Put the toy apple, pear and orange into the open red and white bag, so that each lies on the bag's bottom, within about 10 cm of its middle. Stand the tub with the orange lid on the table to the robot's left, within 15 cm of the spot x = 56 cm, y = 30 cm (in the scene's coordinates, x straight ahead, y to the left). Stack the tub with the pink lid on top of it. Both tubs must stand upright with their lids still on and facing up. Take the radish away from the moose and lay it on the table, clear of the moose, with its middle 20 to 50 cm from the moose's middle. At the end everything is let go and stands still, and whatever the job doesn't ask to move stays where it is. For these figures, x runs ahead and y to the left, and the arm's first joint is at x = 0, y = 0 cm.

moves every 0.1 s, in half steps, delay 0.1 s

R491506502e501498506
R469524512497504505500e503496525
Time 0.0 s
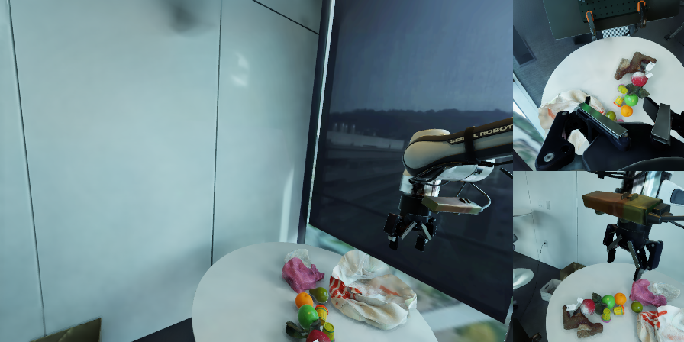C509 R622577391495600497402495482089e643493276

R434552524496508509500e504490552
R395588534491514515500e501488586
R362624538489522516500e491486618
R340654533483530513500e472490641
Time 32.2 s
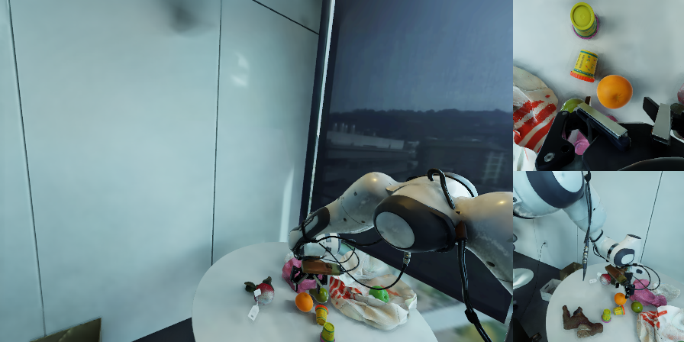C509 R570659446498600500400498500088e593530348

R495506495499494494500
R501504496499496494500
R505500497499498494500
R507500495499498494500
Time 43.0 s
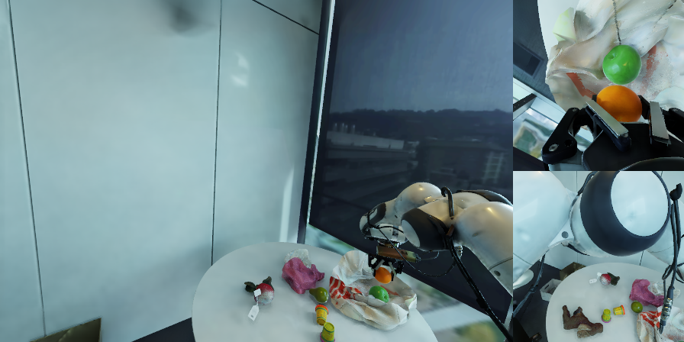C509 R666655473502600499406502533069e629542369

R494554519503496505490
R495542517505496505490
R495534515505496505490
R495530513505496505490
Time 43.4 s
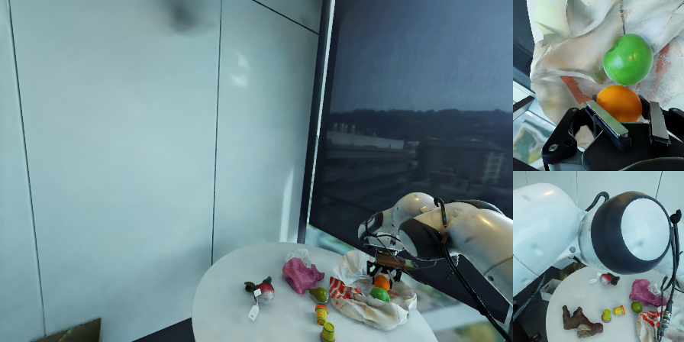C509 R667664473502600498406502533069e630549371

R493526513505496505490
R493524513505496505490
R493522513503496505490
R494516511503496505490
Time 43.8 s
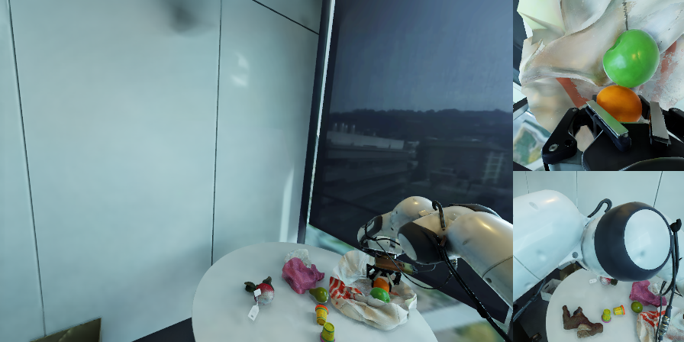C509 R667669474502600498406502533069e631552372

R494516511503496505490
R494518511505496505490
R494512511505496505520
R494508509505496505520
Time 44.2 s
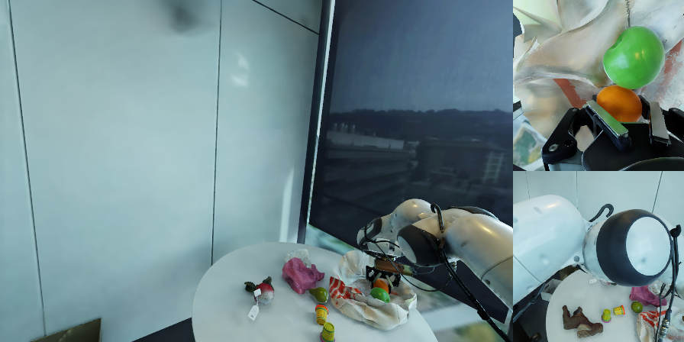C509 R667671474502600498406502533069e631554373

R494504509503496505520
R492500509503496505512
R492500509503496505500
R492500509503496505500
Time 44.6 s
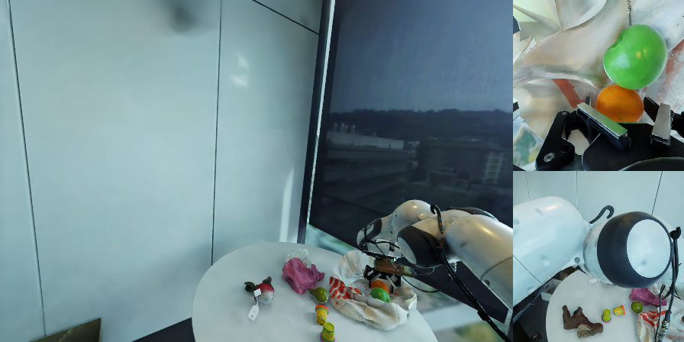C509 R667672474502600499406502533088e631554373

R495502505503496505500
R497502504
hold
hold
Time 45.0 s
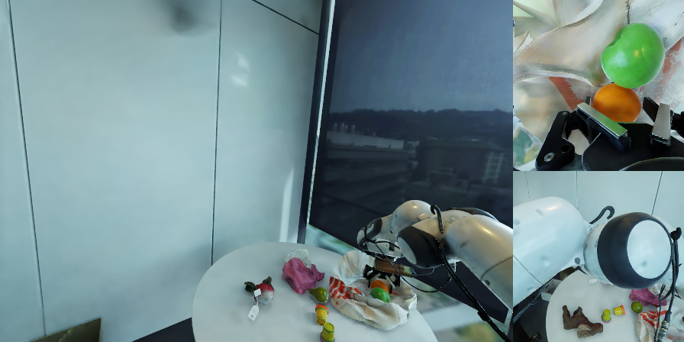C509 R666672475500600500405500532088e631554373

hold
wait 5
R500452498
R500404498
R499360496
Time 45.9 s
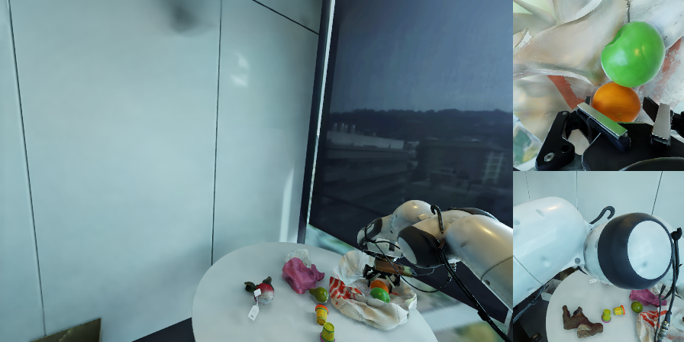C509 R666672475499600500405499531088e631554373

R493330486496498499500
R468328467494484499500
R446338453492472498500
R422360442490460498500
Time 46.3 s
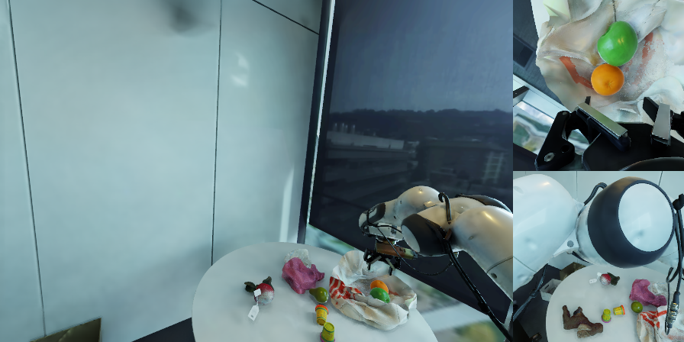C509 R666652480499600504404498529088e631545370

R409380435490452498500
R405412432490448498500
R408436431491448496500
R437464436490462498500
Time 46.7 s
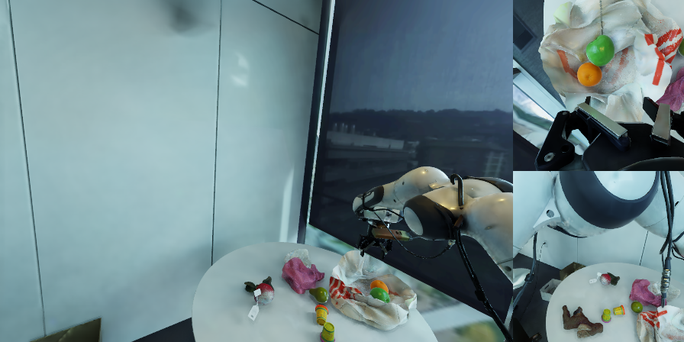C509 R653633479499600504400499507088e626533364

R437486438490462498500
R435502440492458498500
R424510442495450497500
R415510446496446497500
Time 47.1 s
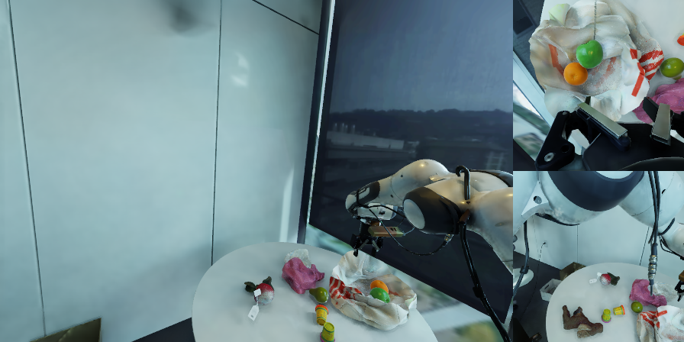C509 R640630474499600502401499483088e621527360

R411510447497444495500
R411508447497444495500
R414508450499444496500
R416508451498444498500
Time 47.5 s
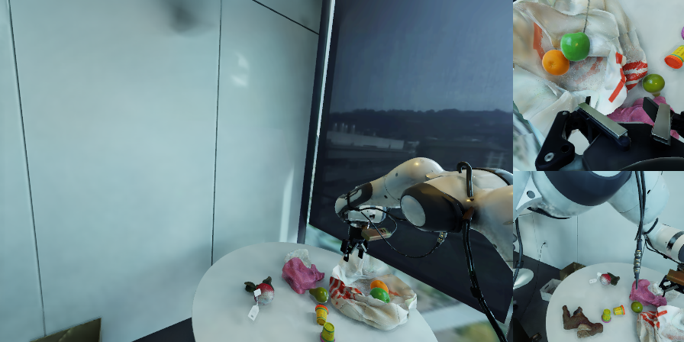C509 R625634470499600501410499456088e617526358

R420516451498446498500
R424524452498448498500
R451518460499462496500
R455528462499464496500
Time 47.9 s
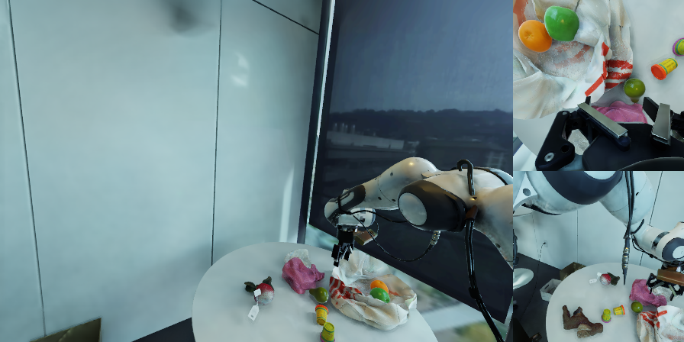C509 R611637467498600501425499434088e614525356

R456538465499464496500
R464538468499468496500
R461552470499468494500
R460562474499468494500
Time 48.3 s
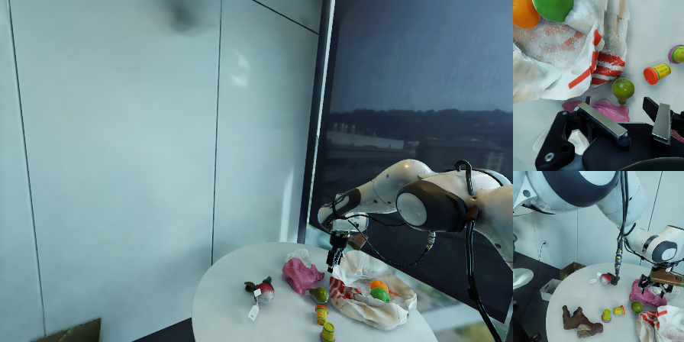C509 R603642464497600500437498423088e612526356

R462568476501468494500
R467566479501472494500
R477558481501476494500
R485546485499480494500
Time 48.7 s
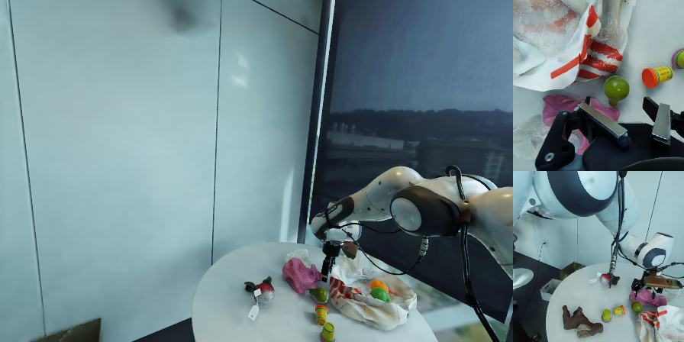C509 R595652462497600500448499414088e610529357

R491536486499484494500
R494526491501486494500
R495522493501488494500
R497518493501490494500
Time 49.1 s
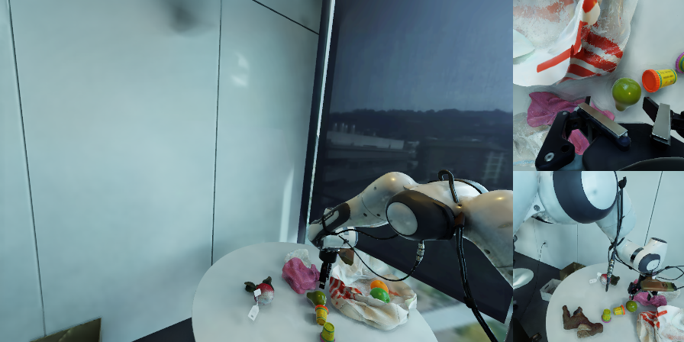C509 R592658460498600500455499411088e608532359

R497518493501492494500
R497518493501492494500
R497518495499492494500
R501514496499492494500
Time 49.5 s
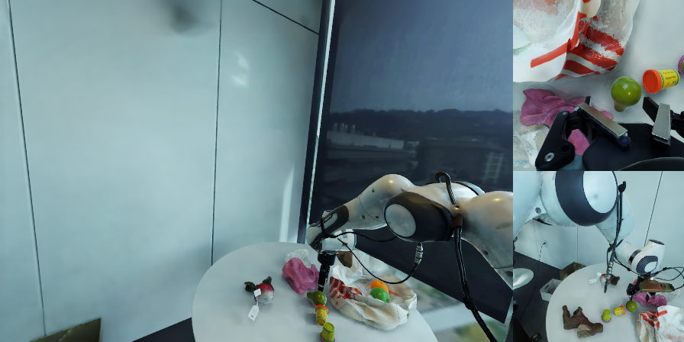C509 R591660460498600500458499409088e608533359

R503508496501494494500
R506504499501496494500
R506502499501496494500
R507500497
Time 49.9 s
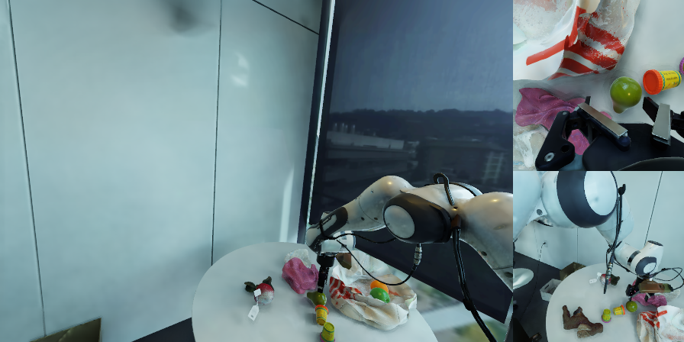C509 R590662460498600500459499409088e607534359

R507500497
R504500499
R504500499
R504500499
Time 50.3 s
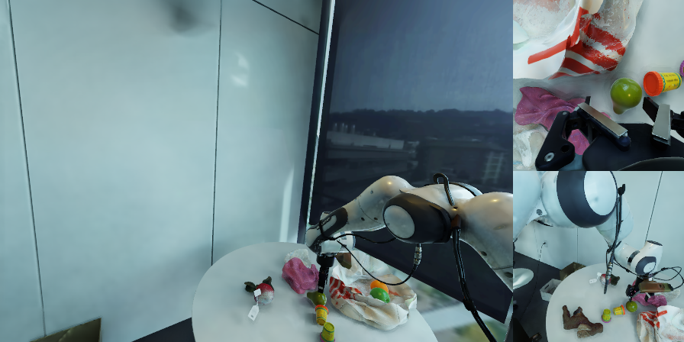C509 R591662460499600500461500408088e607534359

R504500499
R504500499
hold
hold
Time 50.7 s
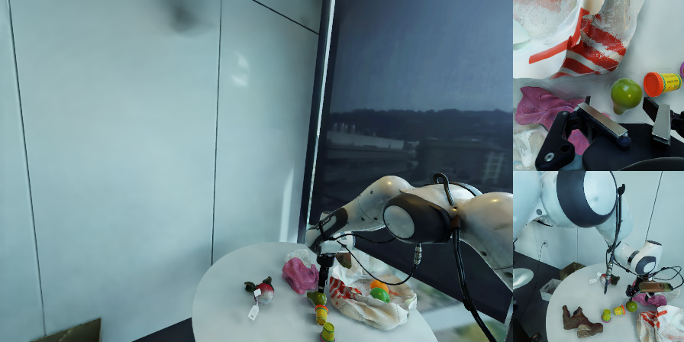C509 R591661460500600500462500408088e607534359

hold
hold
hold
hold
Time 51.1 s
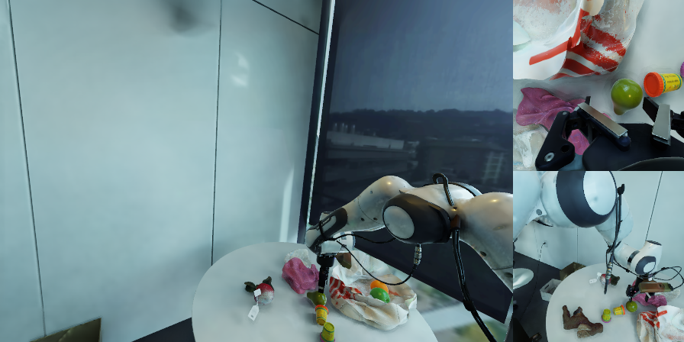C509 R591662460500600500461500408088e607534359

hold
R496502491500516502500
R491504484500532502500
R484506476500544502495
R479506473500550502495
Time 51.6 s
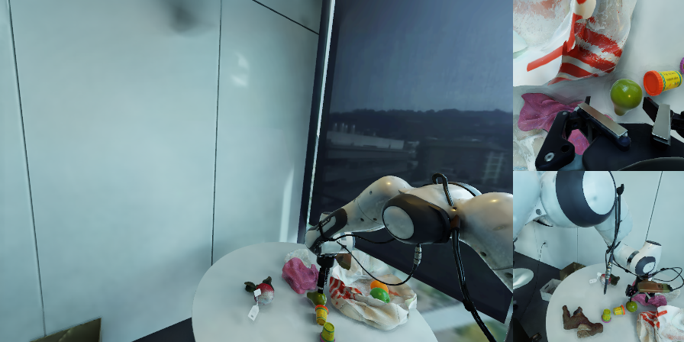C509 R591662459501600500453501412087e606534359

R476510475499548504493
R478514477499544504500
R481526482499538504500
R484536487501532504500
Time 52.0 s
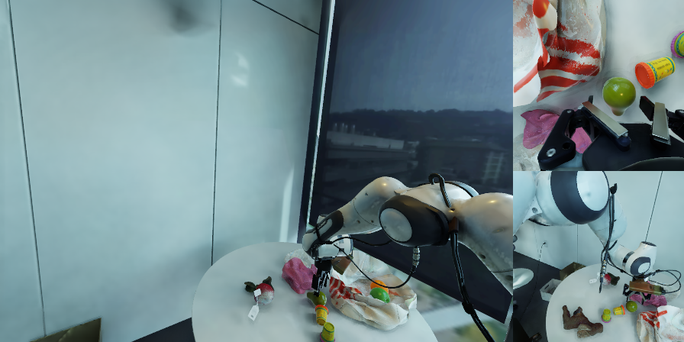C509 R589664456502600500436501423080e603534357

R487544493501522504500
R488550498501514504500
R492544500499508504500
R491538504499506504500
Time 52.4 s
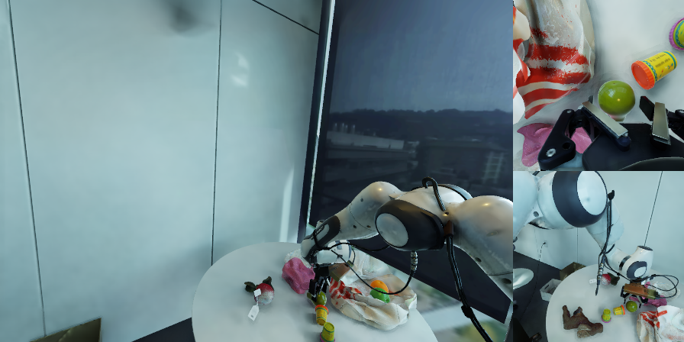C509 R587670454502600500427502432080e601536358

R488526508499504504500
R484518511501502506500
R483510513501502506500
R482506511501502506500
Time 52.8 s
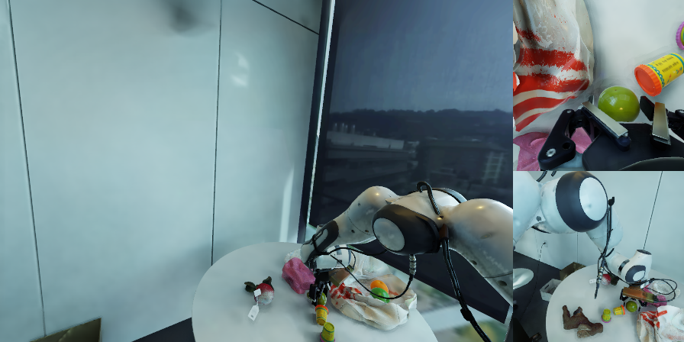C509 R588674453503600500426502433080e601539359

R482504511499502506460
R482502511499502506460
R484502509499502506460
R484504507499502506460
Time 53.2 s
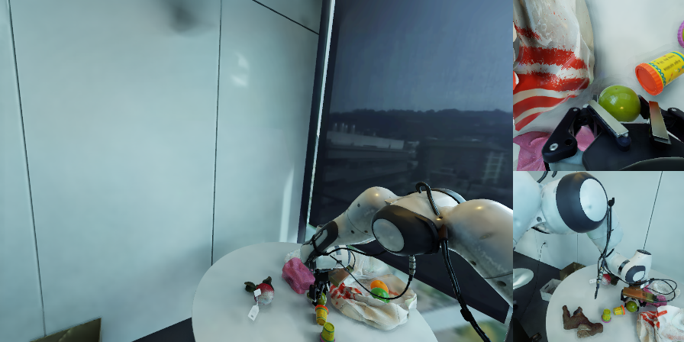C509 R588674454503600500426502433067e600539359

R487506504499502506460
R491506502497500504460
R494506501497498504460
R496506497
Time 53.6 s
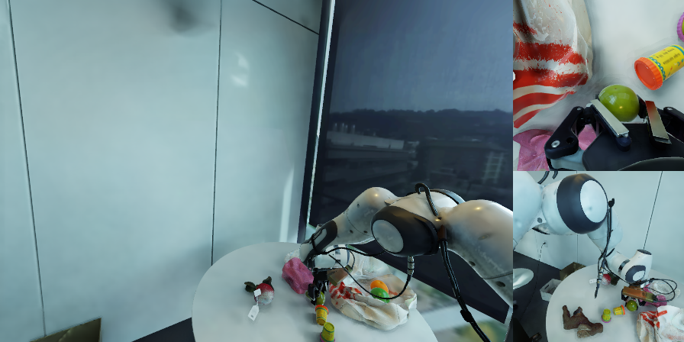C509 R586674455501600501425501434060e600540359

R498506498
R499504496
R499504496
R499476496
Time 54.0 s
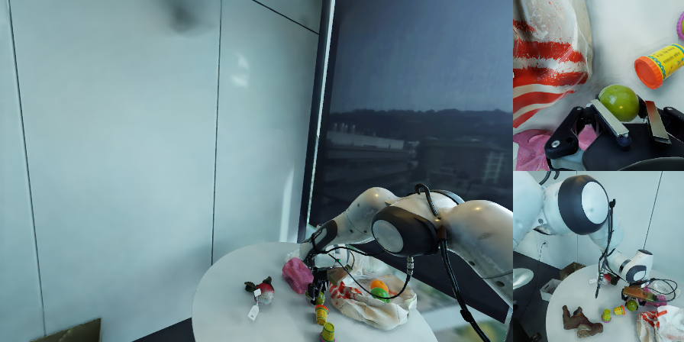C509 R586674455500600500425500434060e601540360

R499448496
R499414496
R501382496
R505354493
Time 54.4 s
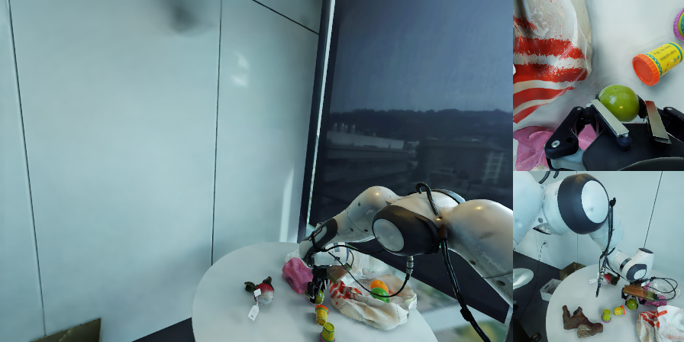C509 R585671456499600500425499433060e601539359

R512338490
R518374483
R521416478499500494490
R524456472500502492490
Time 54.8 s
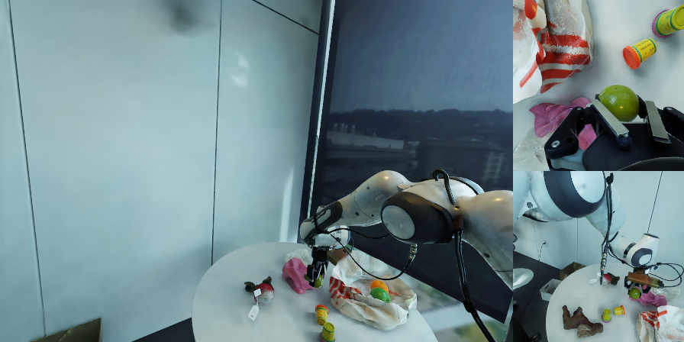C509 R583655458497600500426497433060e603531356

R526478473500502492490
R526484475500502490490
R522480480502502492490
R518478483501504494490
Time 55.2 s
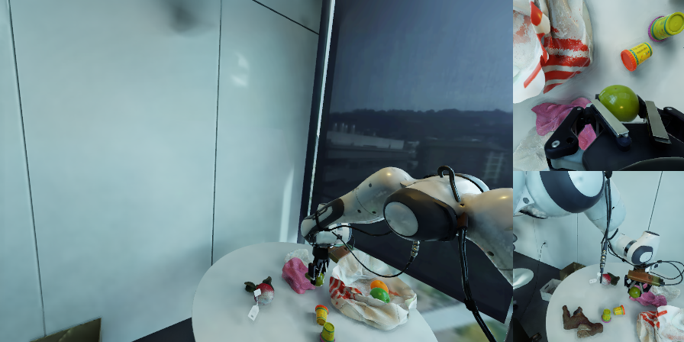C509 R584652457497600499426497433060e603529354

R511482484
R508490489
R505498493
R502504500
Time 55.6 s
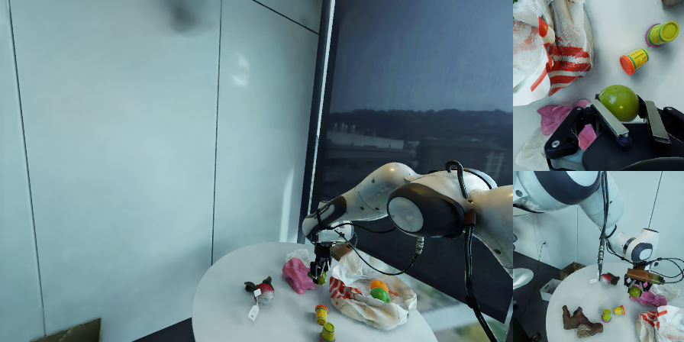C509 R586649454500600499425499434060e603526352

R499506504
R498506508
R496504507
R496504507
